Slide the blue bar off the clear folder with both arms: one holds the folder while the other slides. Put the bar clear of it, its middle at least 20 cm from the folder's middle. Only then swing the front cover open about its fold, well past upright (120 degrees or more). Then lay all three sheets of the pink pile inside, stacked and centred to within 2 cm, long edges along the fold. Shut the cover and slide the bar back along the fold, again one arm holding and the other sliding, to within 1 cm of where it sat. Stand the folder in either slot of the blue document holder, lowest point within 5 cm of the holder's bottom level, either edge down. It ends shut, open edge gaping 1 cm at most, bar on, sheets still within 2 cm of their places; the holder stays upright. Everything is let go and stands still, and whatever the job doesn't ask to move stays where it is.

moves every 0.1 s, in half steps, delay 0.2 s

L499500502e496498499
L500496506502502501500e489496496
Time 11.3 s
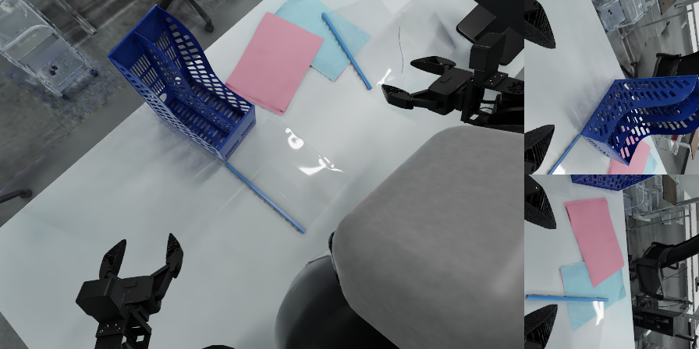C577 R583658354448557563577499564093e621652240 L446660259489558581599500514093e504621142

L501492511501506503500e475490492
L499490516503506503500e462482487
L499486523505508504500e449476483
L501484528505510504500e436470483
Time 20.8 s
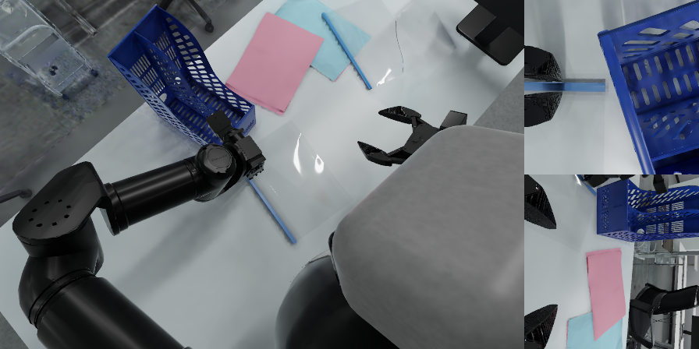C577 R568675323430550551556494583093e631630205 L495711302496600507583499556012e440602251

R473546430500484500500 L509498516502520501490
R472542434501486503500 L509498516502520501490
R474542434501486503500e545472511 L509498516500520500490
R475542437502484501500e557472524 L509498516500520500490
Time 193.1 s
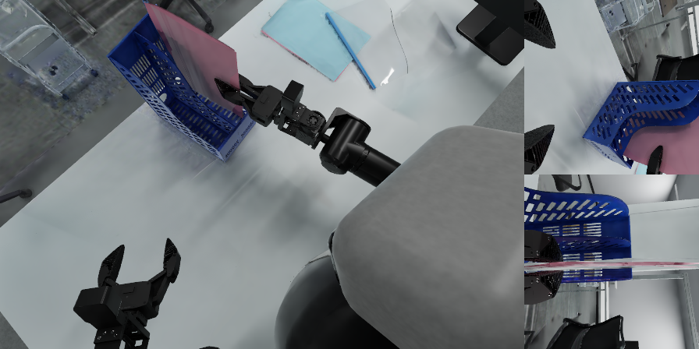C577 R477662352414501551551502586007e605653271 L444663256489557581599499515093e440553163

R501534498500498500493
R499524497497498501493
R500522500495498503493
R498516499e501496515
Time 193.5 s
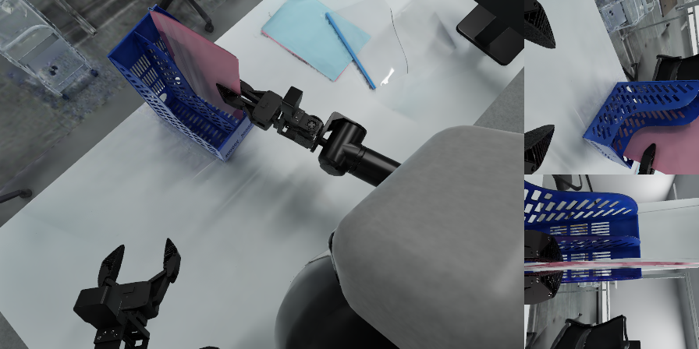C577 R477669352414501550550503586007e605653274 L444663256489557581599499515093e440553163

R500512500e506494519
R501510498498500499493
R501510498
R500514500496500501493
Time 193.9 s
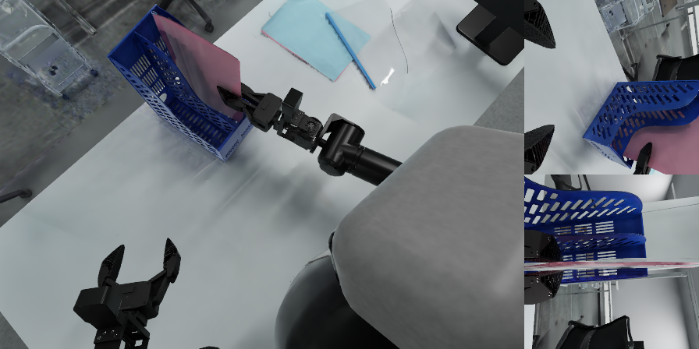C577 R477671352414500550550506586007e605652275 L444663256489557581599499515093e440553163

R500516500e500496513
R499508497e502494518
R501504498
hold
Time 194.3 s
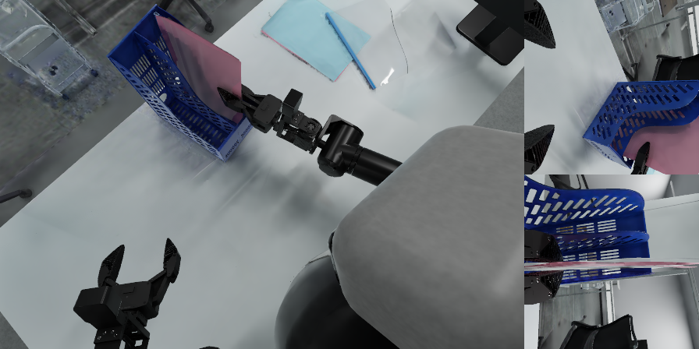C577 R477673352414501550550508586007e605652276 L444663256489557581599499515093e440553163

hold
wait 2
R500500500499500502515
R500500500499500502515
R498502499500500500513
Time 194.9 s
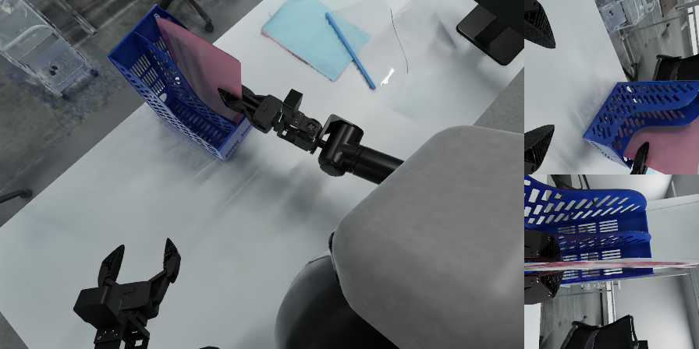C577 R477673352414501550550508586008e605652277 L444663256489557581599499515093e440553163

R498502499500500500506
hold
hold
hold
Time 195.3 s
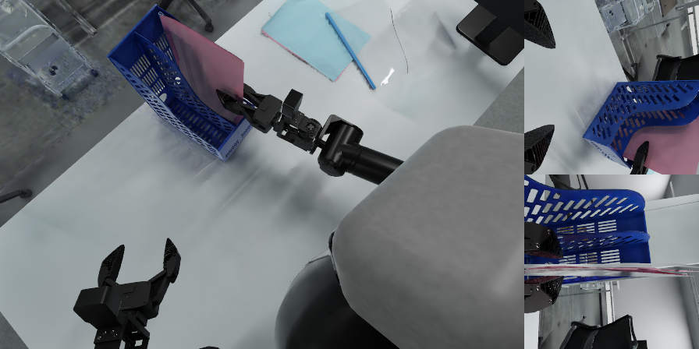C577 R477674352414501550550508586021e605652277 L444663256489557581599499515093e440553163

hold
R521498488
R544496477
R556500470
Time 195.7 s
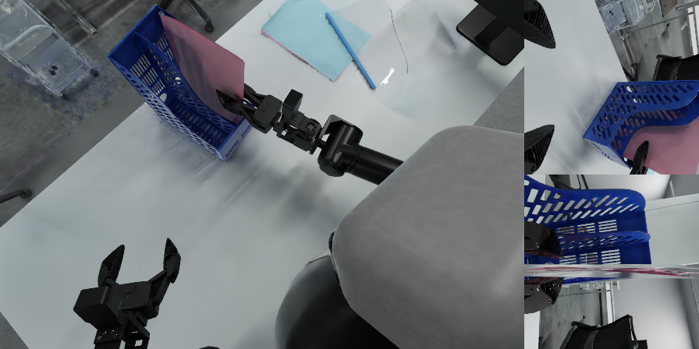C577 R478673352413500550550508586021e607652276 L444663256489557581599499515093e440553163

R556500470
R554496470
R556496470
R560494474500498500500
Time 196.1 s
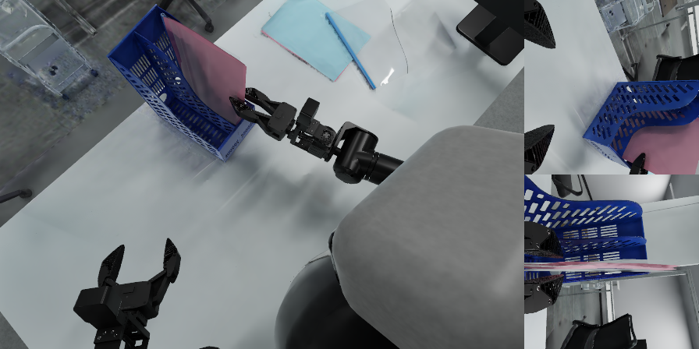C577 R489673346413501550550508586021e618651273 L444663256489557581599499515093e440553163

R563494477498494499500
R568490485500486500500
R566488491500482500500e561472500
R557492500501486498500e548476501
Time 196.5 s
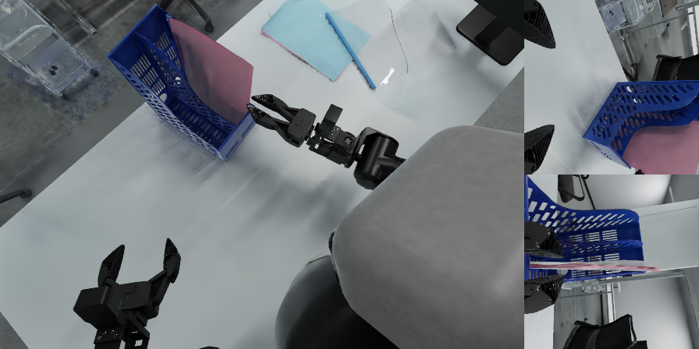C577 R502671340410501543543508590021e631647271 L444663256489557581599499515093e440553163

R546492501500486500500
R537492502500486500500
R534494505500490500500
R526496504500492500500
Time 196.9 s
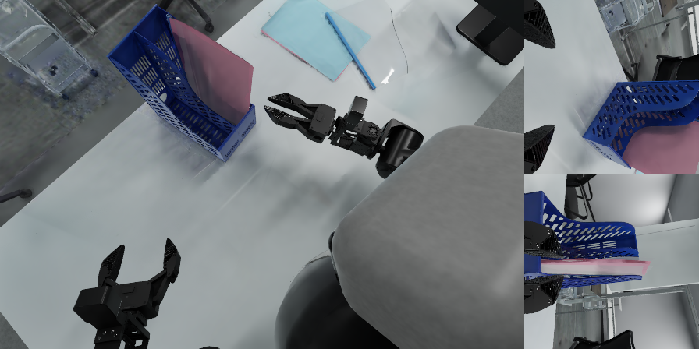C577 R510670340406501535534509593021e638643272 L444663256489557581599499515093e440553163

R522500503501494498500
R518500504501496498500
R516498503500496500500
R515496501500496500500
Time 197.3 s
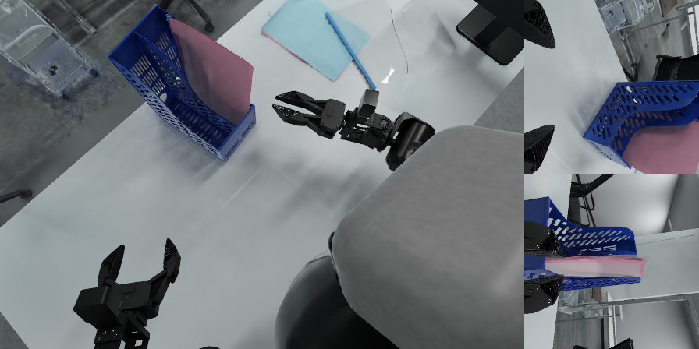C577 R514669340405501530530508595021e642640274 L444663256489557581599499515093e440553163

R516498503500496500500
R514498503
R511500504500498500500
R508500503
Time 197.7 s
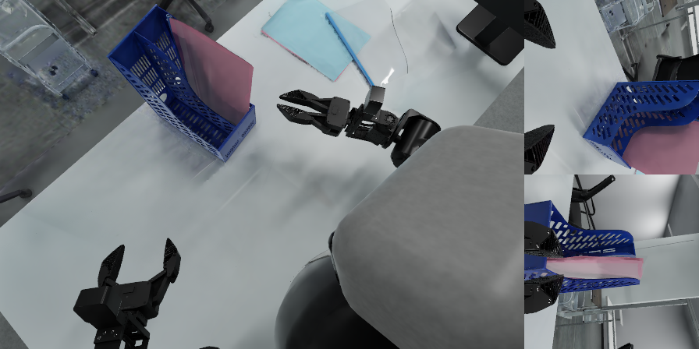C577 R516668340404500527527509596021e643639275 L444663256489557581599499515093e440553163

R503500503
hold
hold
hold
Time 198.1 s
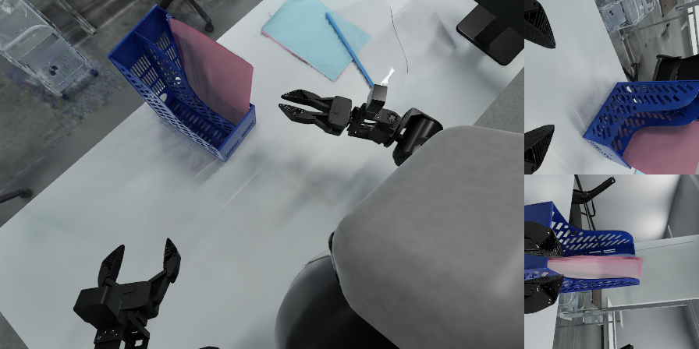C577 R517668340403501526526509596021e643638275 L444663256489557581599499515093e440553163

hold
hold
hold
hold
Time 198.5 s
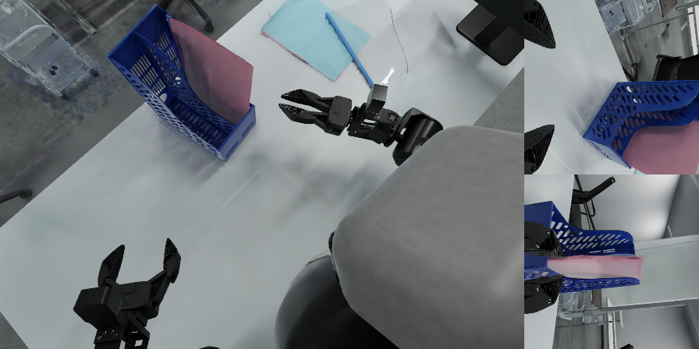C577 R517668340404501526526509596021e643638275 L444663256489557581599499515093e440553163

hold
hold
hold
hold
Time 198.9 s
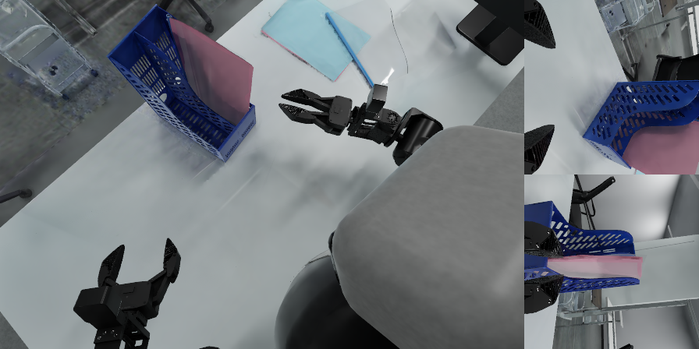C577 R517668340404501526526509596021e643638275 L444663256489557581599499515093e440553163

hold
hold
hold
hold
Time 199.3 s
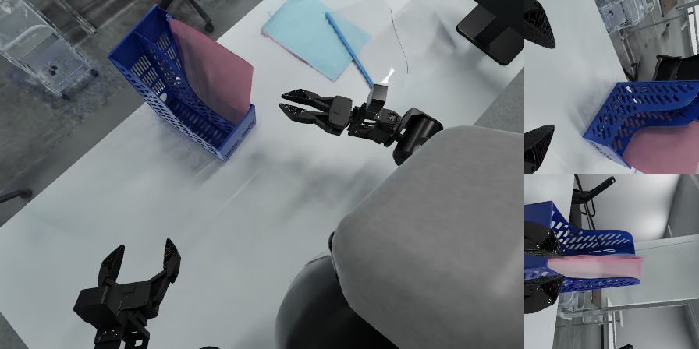C577 R517668340404501526526509596021e644638275 L444663256489557581599499515093e440553163

done
